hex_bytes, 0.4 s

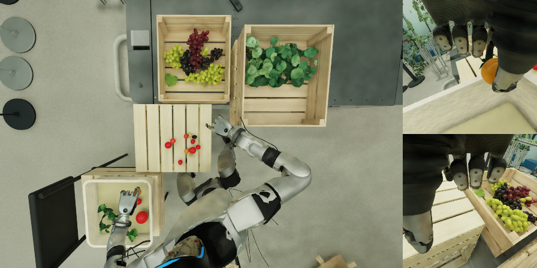R 76 713 -46, -10 97 -21, -83 3 55, 82, tips -9 42 142, -4 152 140, -20 81 88, -31 82 80, -48 89 77. L -316 724 -356, 8 99 11, 17 -12 98, 33, tips 6 70 142, 5 118 143, 11 84 89, 24 88 82, 39 94 78. Camera 987, 0 99 -10, 100 0 0

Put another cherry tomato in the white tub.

8008008008008008000008008008008008008008008008008008008008008008008367199BF813862754FFF800800800800800800800800800800800800800800800
